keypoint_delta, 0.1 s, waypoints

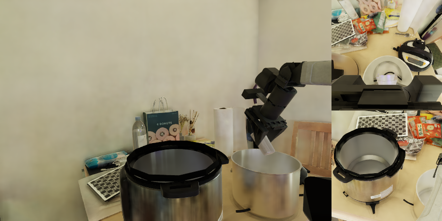R 325 209 607, -19 81 55, 95 1 32, 45. Camera 434, -1 13 99, 100 6 0

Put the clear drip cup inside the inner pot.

R499508502549505512464504482
